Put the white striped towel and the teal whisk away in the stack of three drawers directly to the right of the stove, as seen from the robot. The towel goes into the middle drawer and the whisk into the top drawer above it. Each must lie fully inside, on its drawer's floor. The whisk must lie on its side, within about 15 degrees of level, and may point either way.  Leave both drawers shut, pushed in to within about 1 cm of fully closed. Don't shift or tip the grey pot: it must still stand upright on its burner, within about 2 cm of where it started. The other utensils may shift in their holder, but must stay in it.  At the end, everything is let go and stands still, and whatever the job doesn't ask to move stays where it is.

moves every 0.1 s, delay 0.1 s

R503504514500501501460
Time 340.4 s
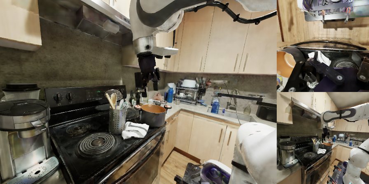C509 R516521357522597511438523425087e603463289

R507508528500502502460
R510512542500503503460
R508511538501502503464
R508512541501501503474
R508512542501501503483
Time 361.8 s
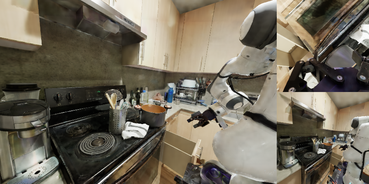C509 R594580413434571525426443466088e595461312

R437456468510481485500
R444463472510483487500
R451469475510484488500
R458475479509486489500
R460481483508486489500
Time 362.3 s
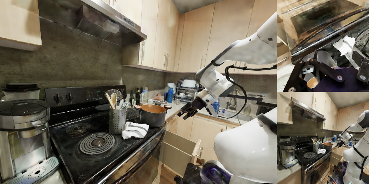C509 R572565404440579515430458443088e591462289

R458484486508486489500
R461487489507487490500
R460491492507486490500
R459493496507485490500
R464495499507486491500
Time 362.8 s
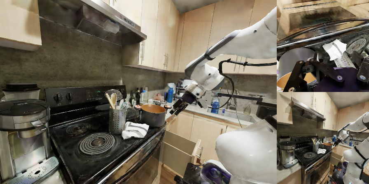C509 R556559399447584509438470428088e590464281

R461498504507485490500
R459501508507484490500
R462503510507486491500
R460508514506486491500
R460512517506485490500
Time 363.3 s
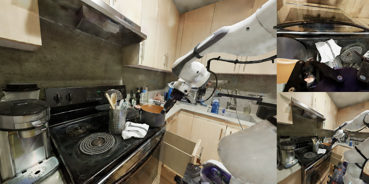C509 R541558398456589506450481415088e590463283

R461514518505485490500
R458516521505484491500
R458516522505484491500
R460516522505485492500
R469512518504489494500
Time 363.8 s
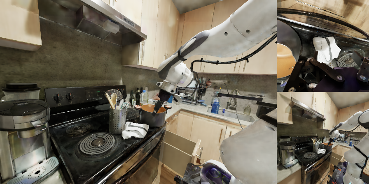C509 R528563402466594504466492406088e587461293

R473511516504491495500
R477509515504492496500
R478507513504492496500
R479506512503493497500
R481505511503494497500
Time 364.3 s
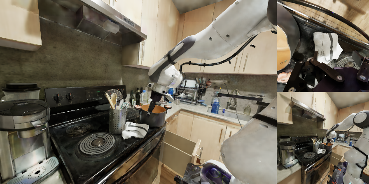C509 R519566406472596503476497403088e583460302

R483505510503495498500
R485505509503496498500
R485505508502496499500
R486504508502496499500
R487504508502496499500
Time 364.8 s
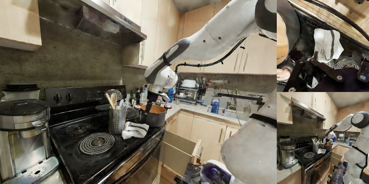C509 R515568407475597503481498402088e581460307

R490503507502497499500
R491502506
R493501505
R494501504
R494500504
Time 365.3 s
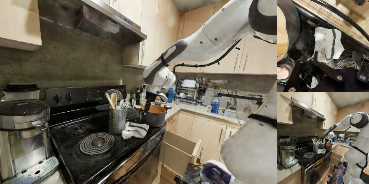C509 R514568408476597503484499401088e580460309

R495501503
R495501503
R497501502
R498501502
R500500501
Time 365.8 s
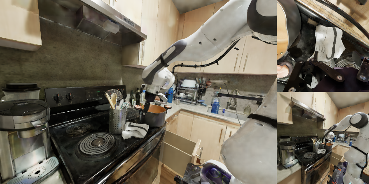C509 R512569409476597504484500401088e580461310

hold
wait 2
R496512501
R492525503
R488537503
R487544502500499500500
